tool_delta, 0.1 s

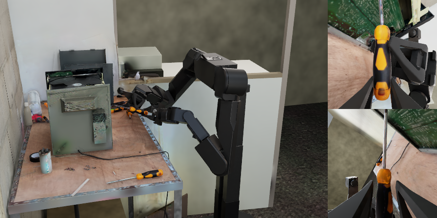R -141 639 1749, -5 18 -98, -54 82 18, 35. L -95 665 1768, -89 9 45, 17 -85 49, 25. Base. Camera 783, 0 34 94, 100 0 0

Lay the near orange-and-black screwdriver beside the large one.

R500500500500500500501 L500500500500500500475 B500500500
